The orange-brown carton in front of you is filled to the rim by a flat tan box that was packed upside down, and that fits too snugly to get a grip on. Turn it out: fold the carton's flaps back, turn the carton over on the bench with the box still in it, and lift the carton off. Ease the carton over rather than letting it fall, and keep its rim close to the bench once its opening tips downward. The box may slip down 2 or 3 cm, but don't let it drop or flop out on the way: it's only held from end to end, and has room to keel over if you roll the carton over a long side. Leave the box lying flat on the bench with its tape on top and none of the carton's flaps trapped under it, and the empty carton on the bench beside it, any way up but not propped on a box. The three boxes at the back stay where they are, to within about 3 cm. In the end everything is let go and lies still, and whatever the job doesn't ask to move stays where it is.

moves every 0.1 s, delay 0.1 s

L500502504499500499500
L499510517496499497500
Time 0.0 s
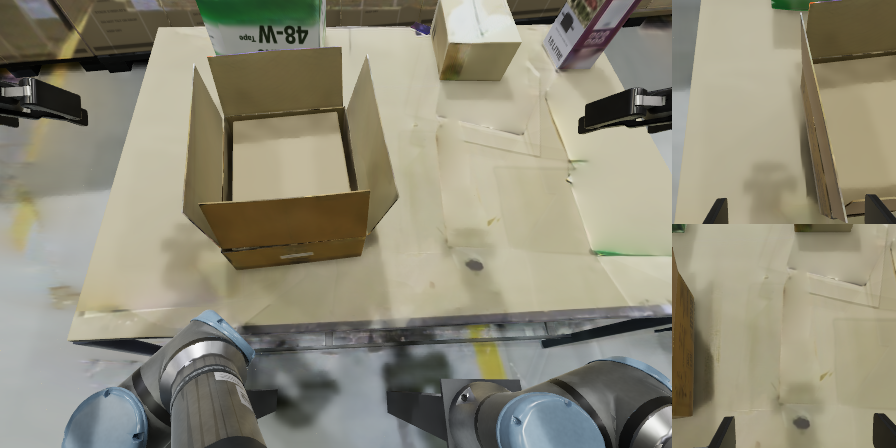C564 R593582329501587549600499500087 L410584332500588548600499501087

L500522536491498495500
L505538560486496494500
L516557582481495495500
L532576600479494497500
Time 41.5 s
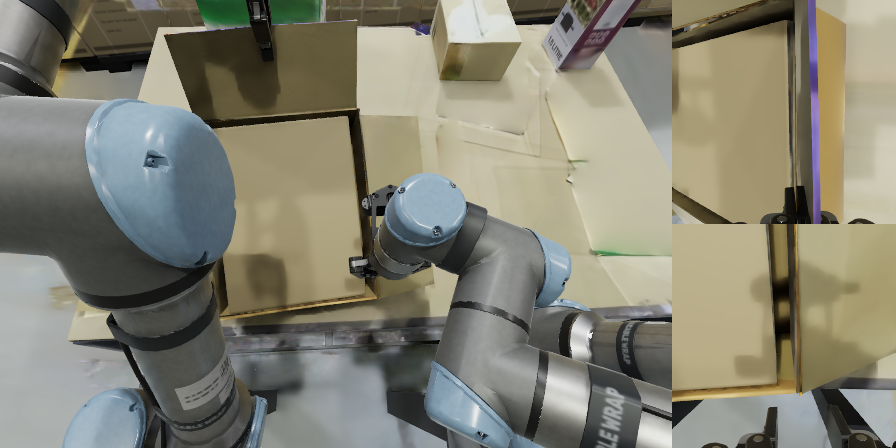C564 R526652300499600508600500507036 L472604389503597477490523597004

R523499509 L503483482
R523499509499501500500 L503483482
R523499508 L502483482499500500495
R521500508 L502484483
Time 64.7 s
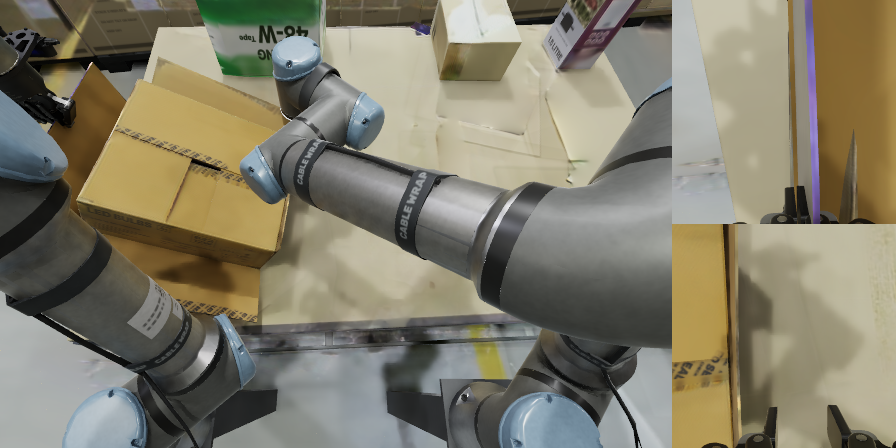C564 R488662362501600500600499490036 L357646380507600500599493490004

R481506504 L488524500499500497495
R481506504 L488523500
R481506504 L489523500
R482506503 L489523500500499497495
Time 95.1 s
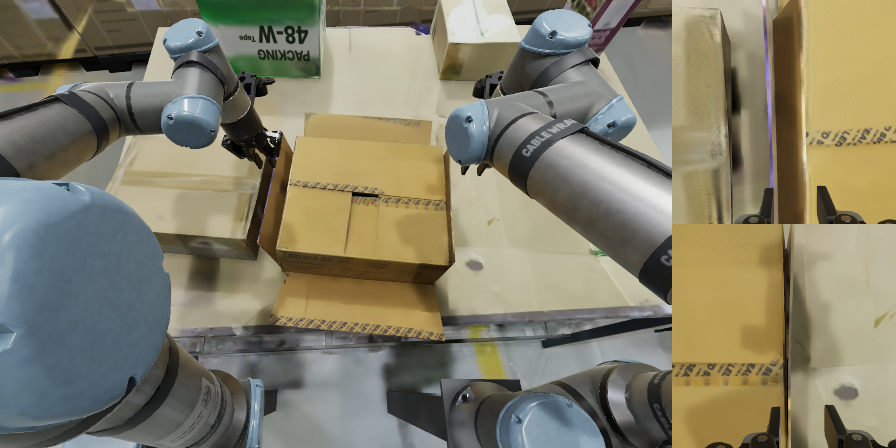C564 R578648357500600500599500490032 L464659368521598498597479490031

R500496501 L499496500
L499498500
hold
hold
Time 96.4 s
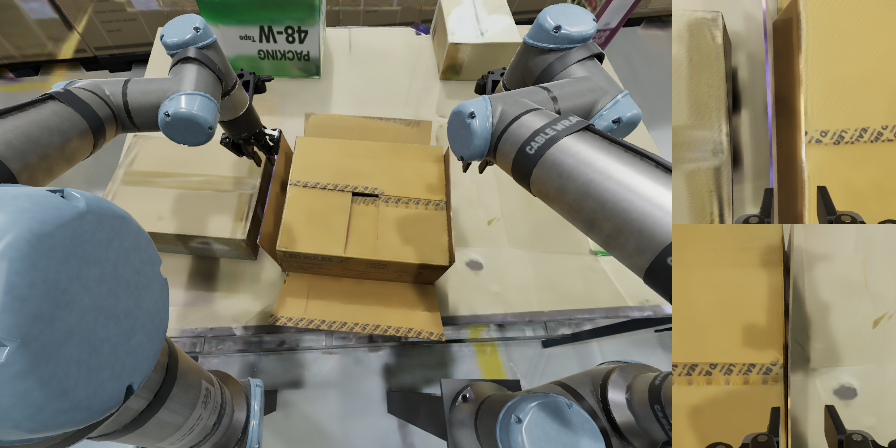C564 R578647358500600500599500490032 L463658368521598498597479490031

hold
hold
hold
hold
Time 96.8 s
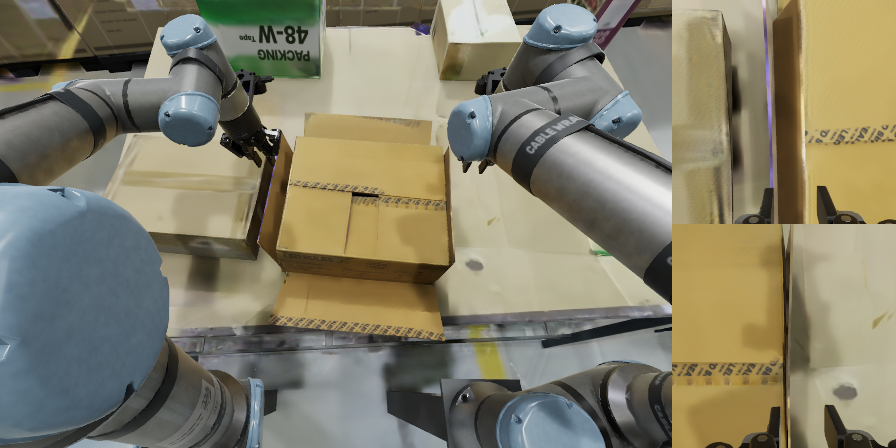C564 R578647357500600500599500490032 L463658368521598498597479490031

hold
hold
hold
hold
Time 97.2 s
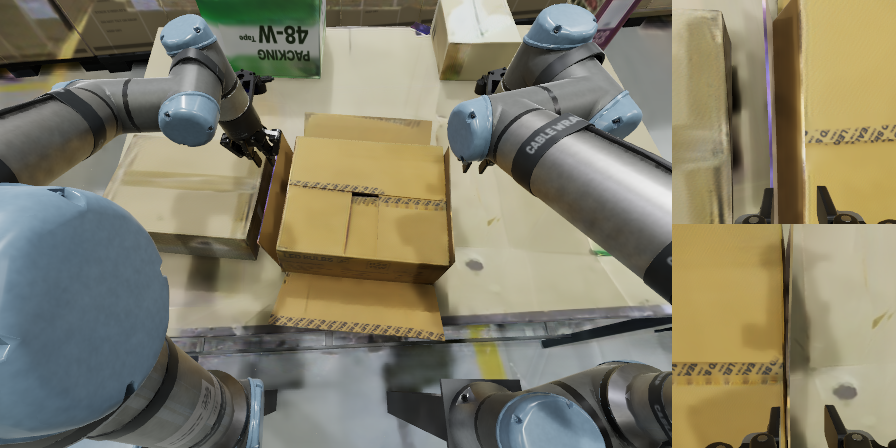C564 R578647357500600500599500490032 L463658368521598498597479490031

hold
hold
hold
hold
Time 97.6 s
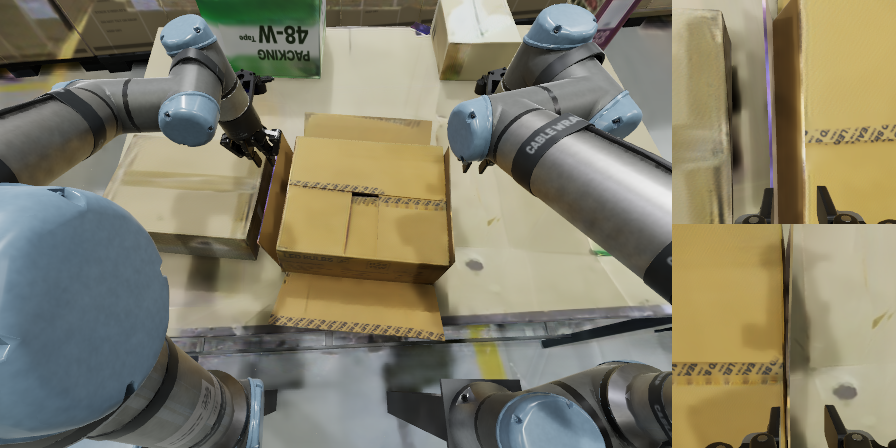C564 R578647357500600500599500490032 L463658368521598498597479490031

done
